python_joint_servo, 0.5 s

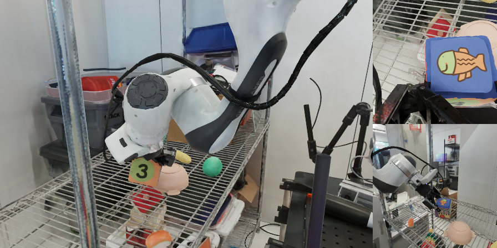R joints 36 47 -30 -103 -49 153 -48, 709 27 123, 40 -56 -73, -90 -39 -20, 70. Camera 305 617 469, 41 -85 -31, -90 -44 0
arm.servo_j([0.634, 0.825, -0.524, -1.797, -0.850, 2.676, -0.840])
arm.gripper.move(0.070)

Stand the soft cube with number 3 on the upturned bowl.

arm.servo_j([0.647, 0.803, -0.711, -1.920, -0.995, 2.889, -0.598])
arm.gripper.move(0.029)
